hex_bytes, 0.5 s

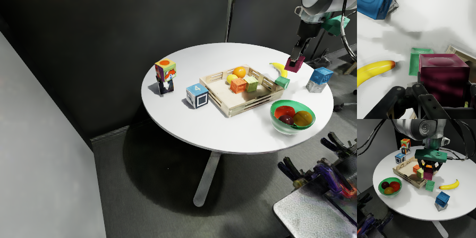R 485 404 713, 0 100 0, -69 0 -73, 49. Camera 568, -5 71 70, 100 7 0

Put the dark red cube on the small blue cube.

A045D77F08037FC66DE7B
